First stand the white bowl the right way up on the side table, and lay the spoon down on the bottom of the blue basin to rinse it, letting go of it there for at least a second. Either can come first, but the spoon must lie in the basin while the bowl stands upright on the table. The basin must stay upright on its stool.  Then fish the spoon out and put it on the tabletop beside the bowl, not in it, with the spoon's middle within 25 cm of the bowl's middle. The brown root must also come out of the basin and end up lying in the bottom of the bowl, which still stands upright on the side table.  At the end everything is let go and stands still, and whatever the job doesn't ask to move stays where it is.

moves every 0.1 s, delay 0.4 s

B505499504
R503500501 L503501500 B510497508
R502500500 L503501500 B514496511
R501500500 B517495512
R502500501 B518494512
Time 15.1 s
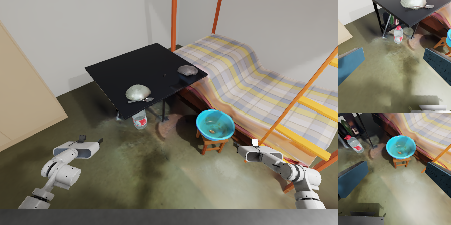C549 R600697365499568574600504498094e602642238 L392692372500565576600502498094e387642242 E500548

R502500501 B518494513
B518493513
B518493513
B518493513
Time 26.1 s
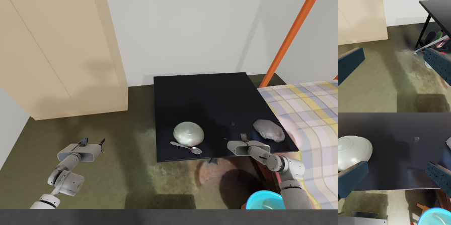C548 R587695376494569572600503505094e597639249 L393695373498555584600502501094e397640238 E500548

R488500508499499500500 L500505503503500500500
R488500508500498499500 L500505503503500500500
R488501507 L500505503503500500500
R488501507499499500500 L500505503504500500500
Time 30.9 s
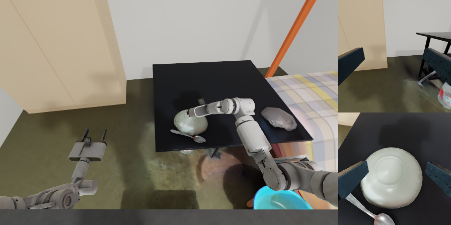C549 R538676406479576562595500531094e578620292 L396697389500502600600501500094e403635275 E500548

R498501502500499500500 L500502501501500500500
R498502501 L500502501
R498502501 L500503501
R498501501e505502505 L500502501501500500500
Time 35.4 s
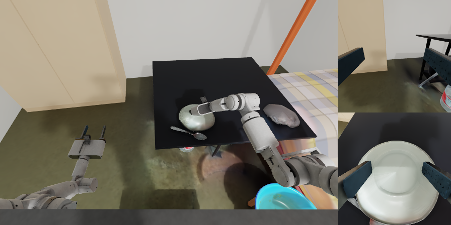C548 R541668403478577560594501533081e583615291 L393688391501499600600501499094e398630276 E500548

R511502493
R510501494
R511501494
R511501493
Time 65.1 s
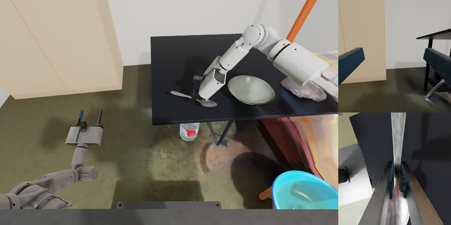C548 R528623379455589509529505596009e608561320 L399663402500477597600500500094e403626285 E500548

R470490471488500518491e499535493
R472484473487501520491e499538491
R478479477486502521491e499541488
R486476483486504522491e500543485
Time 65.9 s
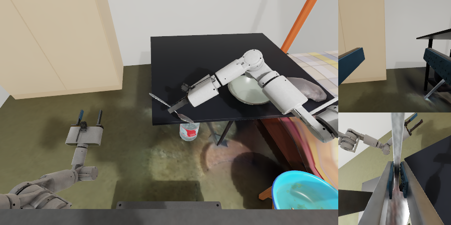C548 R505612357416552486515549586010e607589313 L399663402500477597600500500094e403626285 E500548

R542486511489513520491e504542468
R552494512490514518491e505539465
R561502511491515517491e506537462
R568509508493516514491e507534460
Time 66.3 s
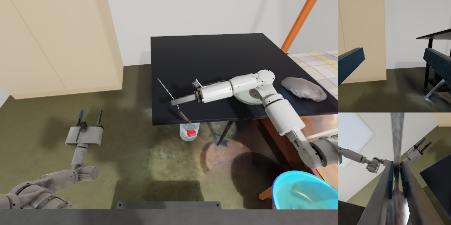C548 R512600358402517492505567574010e609608302 L399663402500476597600500500094e403626285 E500548

R573515503493517511491e508531457
R576520498493518509491e508528455
R576524491494518506491e509525454
R574525485495517503491e509521454
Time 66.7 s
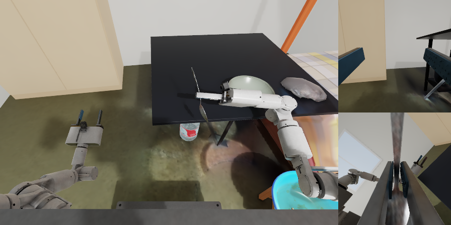C548 R538599363401491514502577564010e611623286 L399663402500476597600500500094e403626285 E500548

R571525479496517501491e509517455
R566524474496516499491e509514455
R560523471496514497491e510510458
R555520469496513496491e509507460
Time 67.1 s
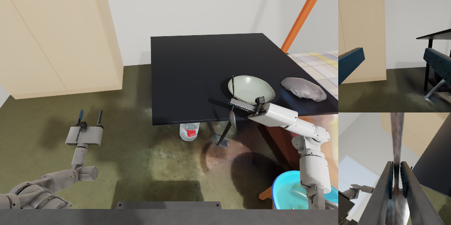C548 R571608360410484541510583555010e615634268 L399663402500476597600500500094e403626285 E500548

R548516469496511496491e508504463
R540514470496509495491e508502467
R533511473497508494491e507501471
R527508476497507495491e506500475
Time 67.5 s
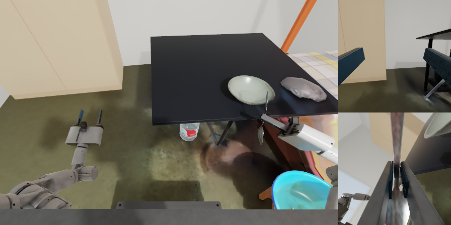C548 R598617348421490561525585546010e619638250 L399663402500476597600500500094e403626285 E500548

R520506481498505496491e505499481
R514504486499503497491e504499487
R508502492e502500493
R503501498e501500498
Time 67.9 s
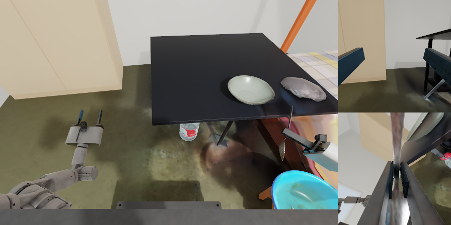C548 R613621336429499570536585538010e622639238 L399663402500476597600500500094e403626285 E500548

hold
hold
hold
hold
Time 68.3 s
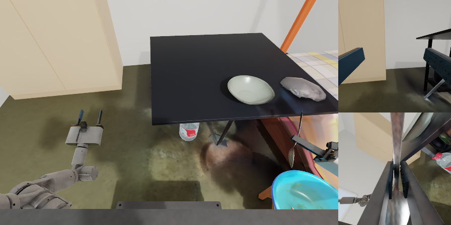C548 R617622333431502572540584536010e623639233 L399663402500476597600500500094e403626285 E500548

R503505502499502499491e500500498
R512519508496505497491e500500497
R524538514493509494491e501500496
R535556516489513490491e501500493
R545572513486515486491e502499491
R553587505484515483491e502499491
R559597493481515480491e502499490
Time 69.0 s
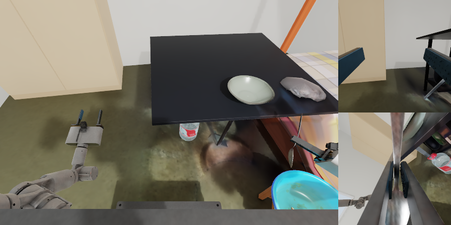C548 R622630336437509577547584529010e623639232 L399663402500476597600500500094e403626285 E500548

R562601478479513477491e502498489
R563600463478509475491e503498489
R562593451477506475491e503498489
R558582443478503475491e502498490
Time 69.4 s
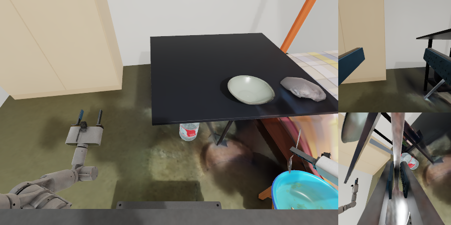C548 R645667338463542583570571496010e624638228 L399663402500476597600500500094e403626285 E500548

R553570439479500477491e501498490
R545555440480499480491e502498491
R536541448483497483491e501499492
R526528460488497488491e501499495
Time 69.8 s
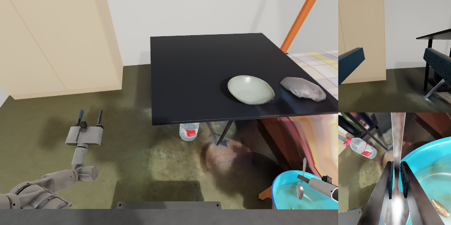C548 R672708319494576565589533470010e625637224 L399663402500476597600500500094e403626285 E500548

R515515477493498494491e500500497
R505505492497499498491e500500499
hold
hold
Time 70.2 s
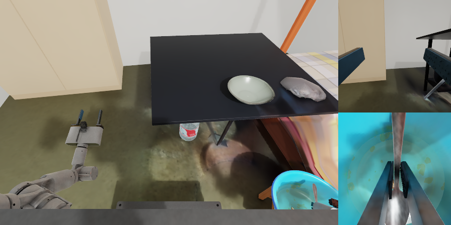C548 R688727296513589544595502468010e626636221 L399663402500476597600500500094e403626285 E500548

hold
hold
R500506501
R500512502500499500491
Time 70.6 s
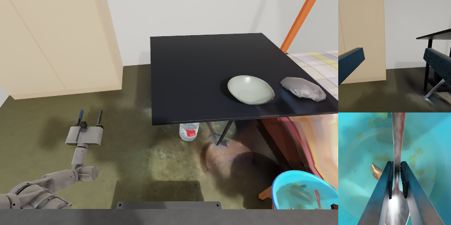C548 R689728294514590542595499469010e626636221 L399663402500476597600500500094e403626285 E500548

R500513502500498500491
R500513502500498501491
R500513503
R501512503501499500491
R501513502500498500491
R501513502
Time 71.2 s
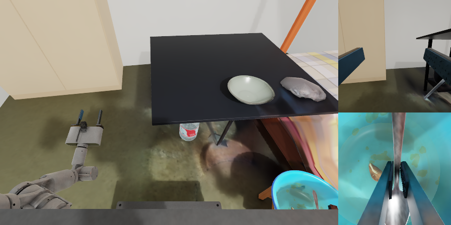C548 R689734294513590542596499472010e627636223 L399663402500476597600500500094e403626285 E500548

R501512503500499500491
R500513503
R500513502500499501491
R500512502
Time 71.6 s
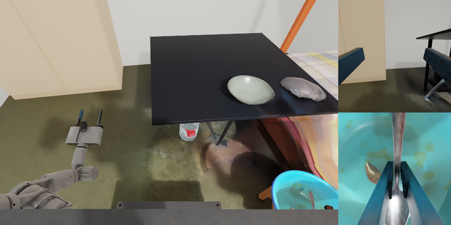C548 R689739295512590542596500474010e629636227 L399663402500476597600500500094e403626285 E500548

R501512502
R501512501
R500508500
R500506501
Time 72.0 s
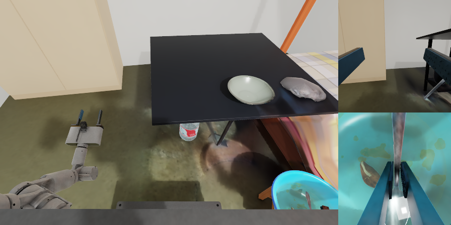C548 R689745295510590542597500475010e631636232 L399663402500476597600500500094e403626285 E500548

R500508501
R500504501
R500500501501500500529
R500501500500500500529
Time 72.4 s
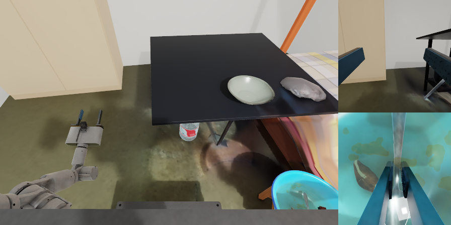C548 R689749295510590542597500475010e632636236 L399663402500476597600500500094e403626285 E500548

R500501500500500500520
R500500500500500500507
hold
hold
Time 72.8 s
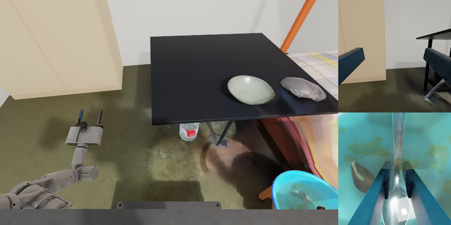C548 R689750296510590542597501475031e632636238 L399663402500476597600500500094e403626285 E500548

hold
R500494500
R500489500
R500488499
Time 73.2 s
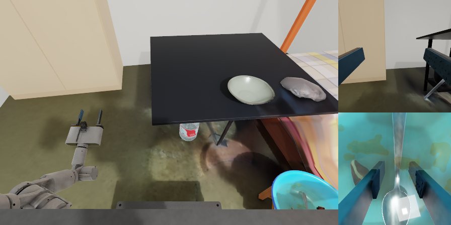C548 R689750296510590542597501475038e632636237 L399663402500476597600500500094e403626285 E500548

R500487499
R500488498
R500488499
R499493499
hold
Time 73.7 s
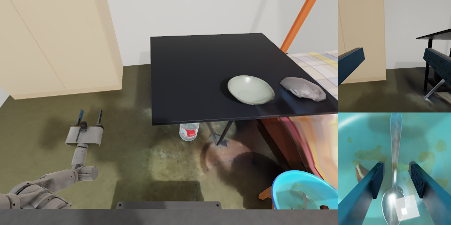C548 R690744296511590542597500475038e632636233 L399663402500476597600500500094e403626285 E500548

hold
hold
hold
hold
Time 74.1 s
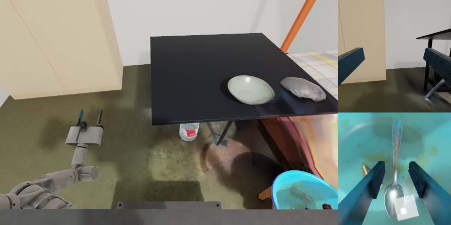C548 R690741296511590542597500476038e631636230 L399663402500476597600500500094e403626285 E500548

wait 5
R500507500
R500513500
R500513501500502500500
R499513501
R499513501
R500510501
R500509502
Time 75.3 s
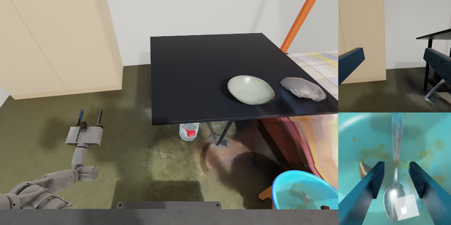C548 R690745295511590542597500474038e631636233 L399663402500476597600500500094e403626285 E500548

R500505502500501500462
R500501501500501500462
R500500500500500500474
R500500500500500500487
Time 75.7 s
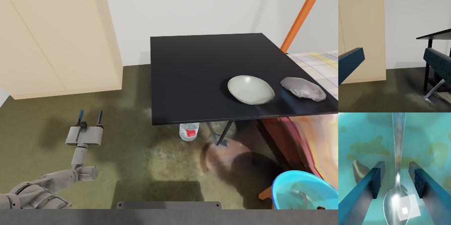C548 R689751295511590542596500474038e631636237 L399663402500476597600500500094e403626285 E500548

R500500500500500500490
R500500500500500500490
R500500500500500500490
R500495500
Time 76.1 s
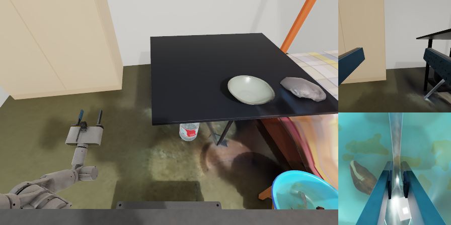C548 R689751296511590542596501473011e632636237 L399663402500476597600500500094e403626285 E500548

R500489500
R500488499
R500488499
R500488498
R500488498
R499488498
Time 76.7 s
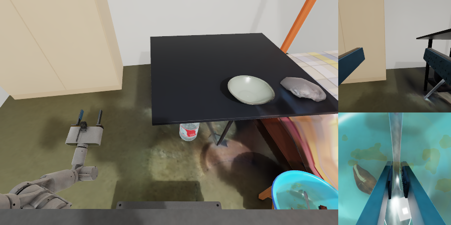C548 R690747296512590542596500472011e631636234 L399663402500476597600500500094e403626285 E500548

R499488498500500499490
R500488497
R500488497500501500490
R500488498
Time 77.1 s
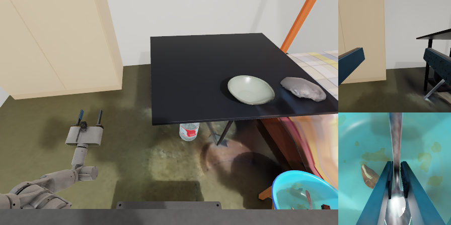C548 R690741296512590542596500473011e630636229 L399663402500476597600500500094e403626285 E500548

R500488497500501499490
R500488497
R499488498
R500487498
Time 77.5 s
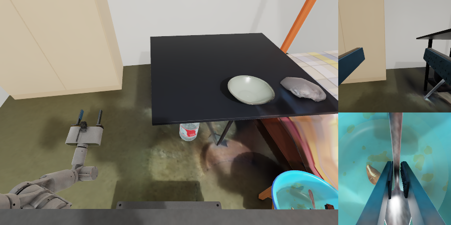C548 R690736295512590542596500472011e628636225 L399663402500476597600500500094e403626285 E500548

R500487497500501499490
R500494498
Re503498495
Re504498496
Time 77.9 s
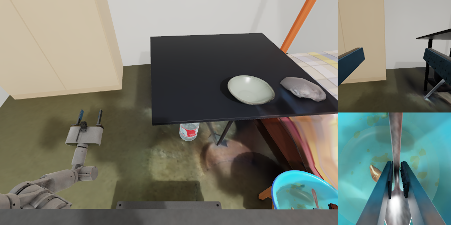C548 R689730295513590542596499471011e627636221 L399663402500476597600500500094e403626285 E500548

hold
hold
hold
R496495506502501502490e500500500
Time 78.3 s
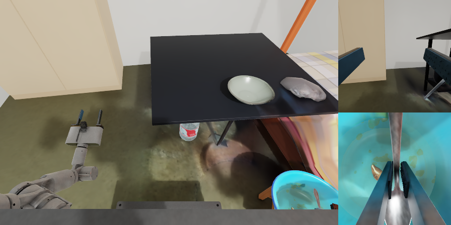C548 R689729294514590542595499470011e627636219 L399663402500476597600500500094e403626285 E500548

R484483521507502507490e498501501
R468466540514504514490e495502502
R454447554519504520490e493503504
R442428559521501524490e492504506
R433410556523498526490e490504506
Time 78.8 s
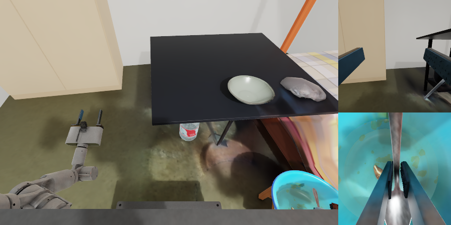C548 R686725298511588545595504469011e626636219 L399663402500476597600500500094e403626285 E500548

R426399545523494527490e489504506
R423395529521490526490e489504507
R424398512519486522490e489504506
R429410496515484517490e491503505
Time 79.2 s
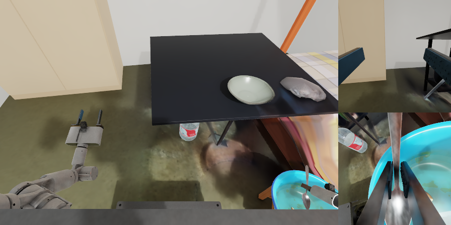C548 R662694322484569571585546474011e624637221 L399663402500476597600500500094e403626285 E500548

R440428486511485513490e492503505
R455450484508488509490e494502504
R474472488505492504490e497501502
R491491495502497501490e500501501
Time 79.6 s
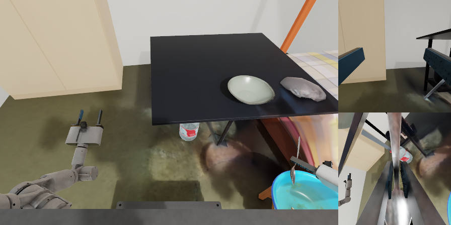C548 R629650329450536579565576506011e619639224 L399663402500476597600500500094e403626285 E500548

R498499499
hold
hold
hold
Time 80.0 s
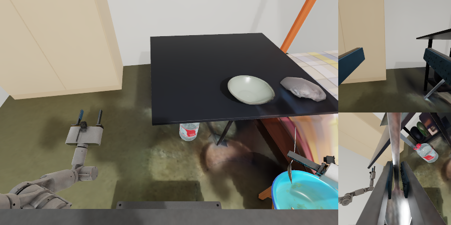C548 R617636324438525575557580520011e617639225 L399663402500476597600500500094e403626285 E500548

R497499505500499500490e502501505
R488495517502496500490e504502517
R476489531504491499490e505502533
R466483542506488497490e508501548
R458476549507486494490e508497557
R454471551508484492490e510491563
